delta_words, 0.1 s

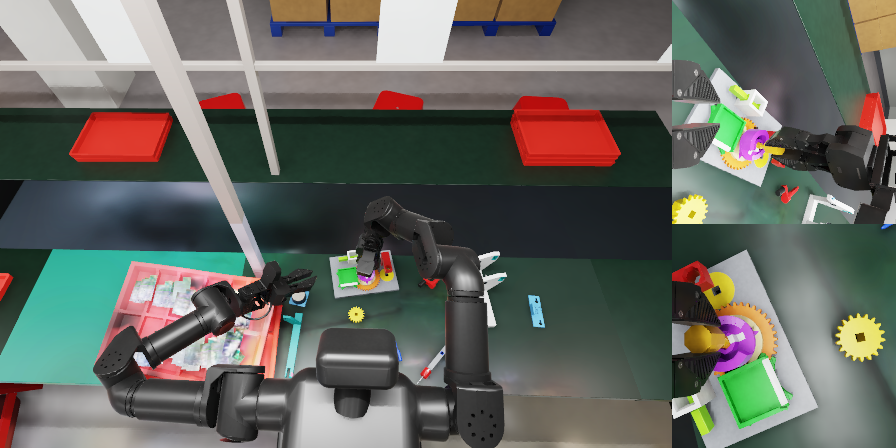R 90 1211 587, 2 100 2, -96 1 29, 25. L -110 1145 514, 67 53 53, 62 0 -79, 19. Camera 1319, -2 85 53, 100 2 0

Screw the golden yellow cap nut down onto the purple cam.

R left 4 down 5 near 3 tipnear 1 cw 1 tipleft 1 close 25 L right 0 open 1
